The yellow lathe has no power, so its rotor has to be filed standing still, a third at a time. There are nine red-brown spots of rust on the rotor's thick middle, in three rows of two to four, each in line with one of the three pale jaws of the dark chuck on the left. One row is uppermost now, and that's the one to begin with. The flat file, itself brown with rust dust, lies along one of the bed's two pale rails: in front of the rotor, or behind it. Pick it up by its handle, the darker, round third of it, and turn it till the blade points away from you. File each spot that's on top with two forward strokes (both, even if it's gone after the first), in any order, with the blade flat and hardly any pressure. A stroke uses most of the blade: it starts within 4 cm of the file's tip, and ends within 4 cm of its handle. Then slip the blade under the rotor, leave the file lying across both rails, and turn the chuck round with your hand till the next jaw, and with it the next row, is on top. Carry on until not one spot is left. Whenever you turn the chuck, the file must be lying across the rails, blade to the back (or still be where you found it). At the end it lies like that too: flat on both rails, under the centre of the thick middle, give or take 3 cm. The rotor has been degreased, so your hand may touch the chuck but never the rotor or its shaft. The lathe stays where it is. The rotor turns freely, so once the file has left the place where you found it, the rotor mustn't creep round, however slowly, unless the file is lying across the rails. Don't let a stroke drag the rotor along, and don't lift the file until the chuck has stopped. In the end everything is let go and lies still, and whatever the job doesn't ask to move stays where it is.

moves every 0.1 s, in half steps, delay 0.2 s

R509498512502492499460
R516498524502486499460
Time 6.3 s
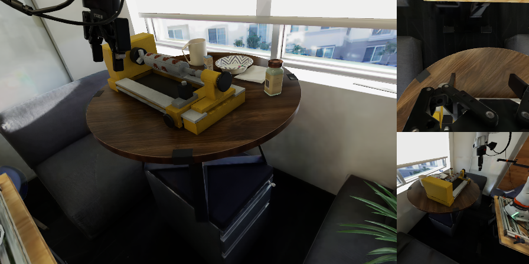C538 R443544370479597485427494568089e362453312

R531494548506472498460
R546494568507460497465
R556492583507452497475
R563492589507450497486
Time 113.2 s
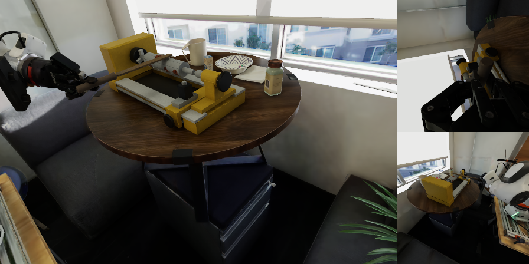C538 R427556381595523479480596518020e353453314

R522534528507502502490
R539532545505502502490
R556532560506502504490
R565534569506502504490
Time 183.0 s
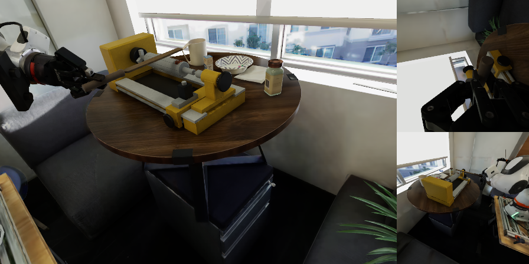C538 R435551372595523479480596518020e350453302

R491498488
R499502496
R503504501
R507506506
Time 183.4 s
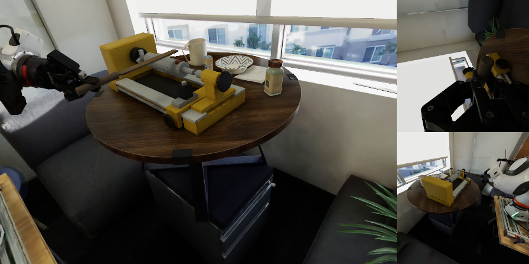C538 R434551370595523479481596518020e349453299

R510510509
R513510512
R513508510
R509506507
R508504503
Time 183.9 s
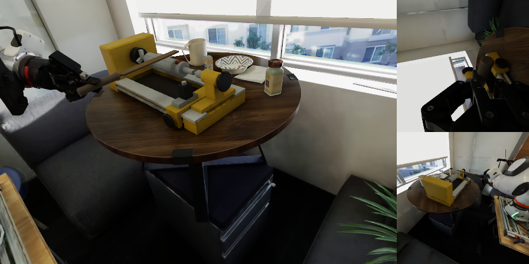C538 R435552371595523479481596518020e350453301

R507502502
R507500502
R507500502
R506500500
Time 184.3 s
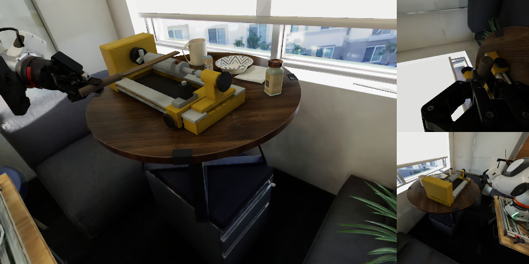C538 R435553372595523479480596518020e350453303

R504500500
hold
hold
hold
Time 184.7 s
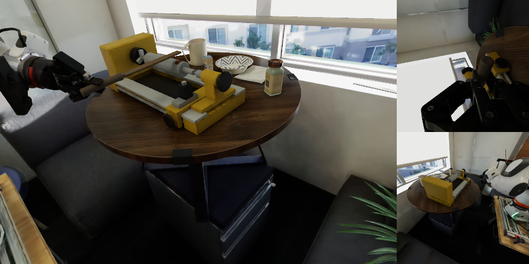C538 R436553372595523478481596519020e351453304

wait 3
R498514501
R499530503
R501538502
R501542504
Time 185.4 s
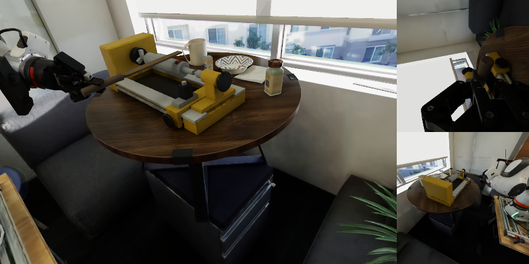C538 R436554372595522478482596519020e352453306

R507536508
R512530515
R529524530
R542522542
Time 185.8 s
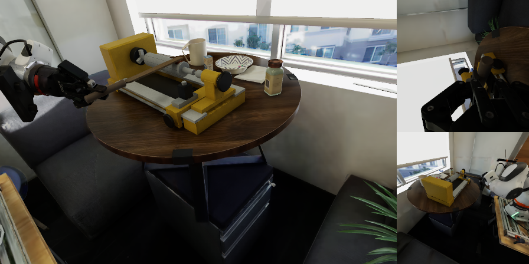C538 R436559372595522478482597518020e354453311

R556520556
R566520565
R569520572
R572520575
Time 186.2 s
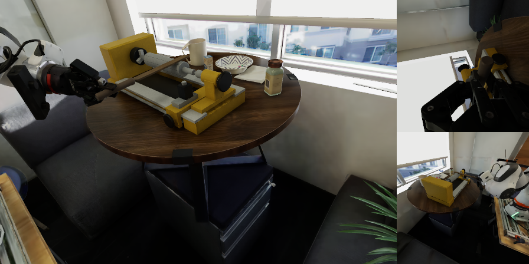C538 R443559378595520478484597518020e357453319

R570518576
R569516574498498505490
R568514575496498506490
R568512575496498506490
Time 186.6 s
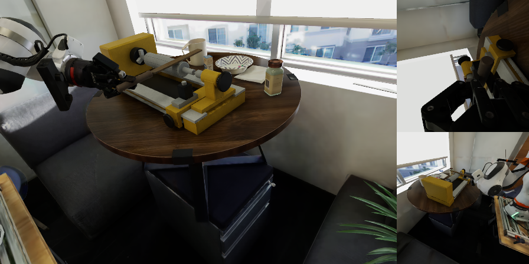C538 R453559388595520478484597520020e363455328

R564510570497498508490
R558510567497498508490
R544508554494498507490
R531508542494498507490
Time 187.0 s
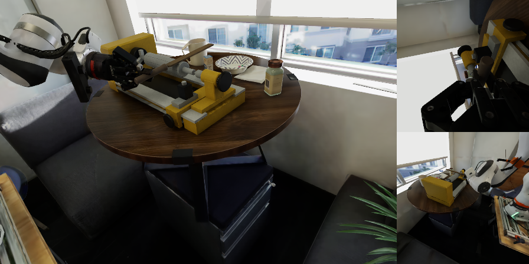C538 R463559397595520478484597521020e367458335

R514488525494498507490
R501466513496496506490
R475456486497496508490
R452454461497496508490
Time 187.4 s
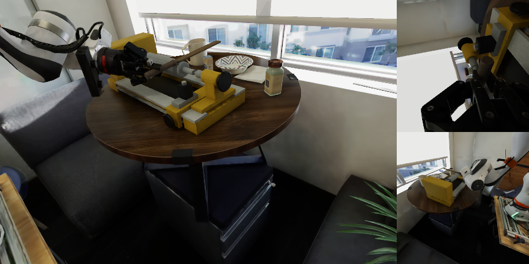C538 R467558402595520477485597519020e369459338

R436458446497498508490
R417470429497498508490
R407478420497498508490
R401484416497498508490
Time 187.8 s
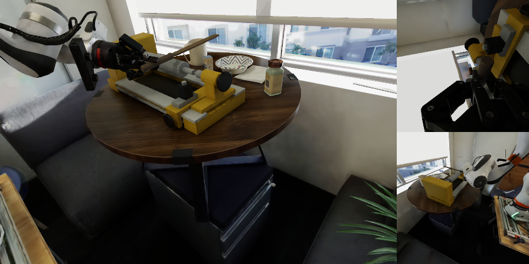C538 R464552398595520478484597520020e366457332

R399488412498498505490
R401490410
R403492411
R405496410
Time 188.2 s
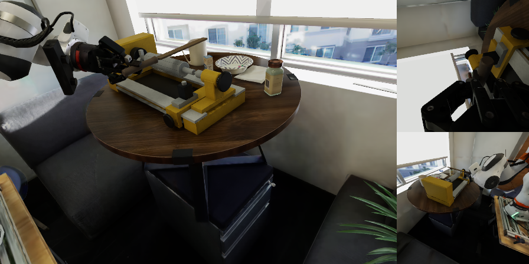C538 R453551388595521478483597519020e360454322

R406502414
R412514418
R417526425
R440534446
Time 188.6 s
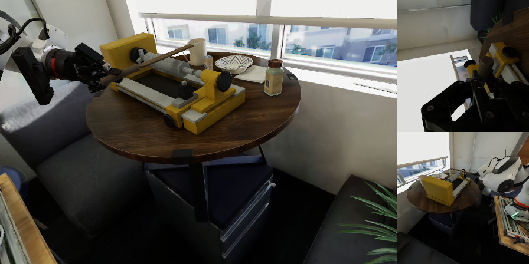C538 R442552378595522478482597518020e355453312

R463538465503500503490
R480530482
R489526494
R495526504
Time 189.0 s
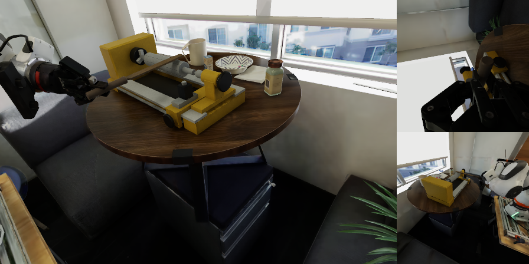C538 R437557372595522479482597518020e353453309

R502526512
R521526531
R537524546
R556522560
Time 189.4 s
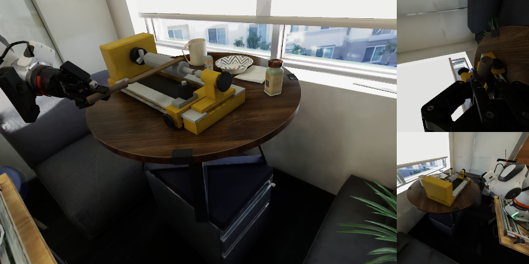C538 R437559373595522479482597519020e354453313

R567524566
R571522573
R572522575500500506490
R570518576500500506490
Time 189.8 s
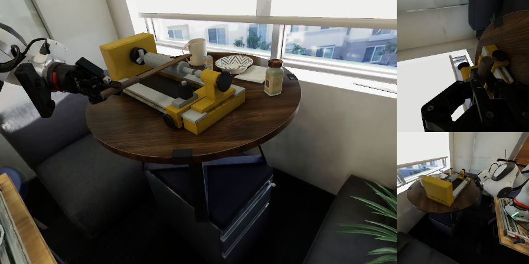C538 R446559381595521479483597519020e359454321

R569516574498500507490
R568514575497500508490
R568512576496498506490
R562512570496498506490
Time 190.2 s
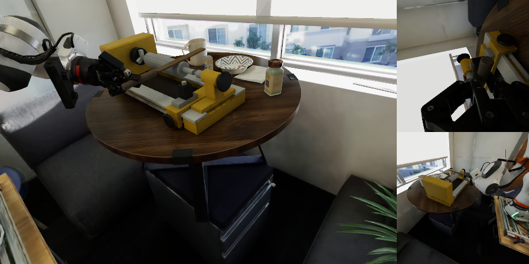C538 R456559390595521478483596521020e364456330

R558512566496498506490
R541512551497498508490
R529508540495498508490
R511486524495496508490
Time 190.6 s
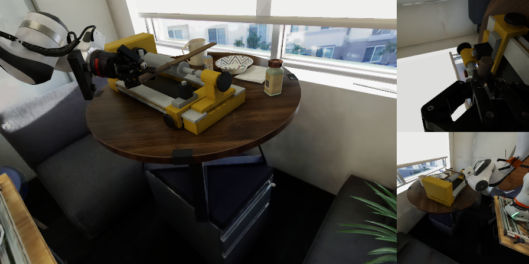C538 R465559399595521478484596522020e368458336

R500464511495496508490
R472456487496496506490
R446454467496496506490
R430458452496498506490
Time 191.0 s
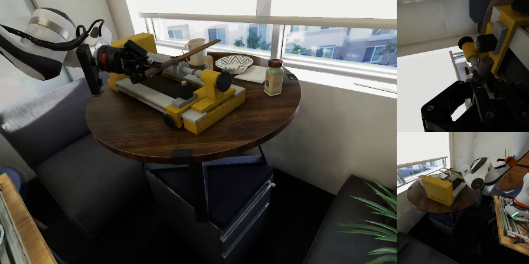C538 R467556402595521478484597520020e368459336

R410470439496498506490
R398476430495498504490
R392482426495498504490
R390488422495498504490
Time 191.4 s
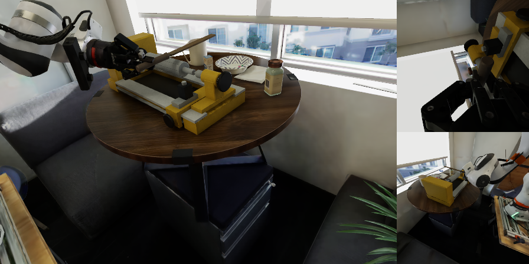C538 R460552397595521478483597520020e364456329

R393490419
R395492418
R395492423
R392492426
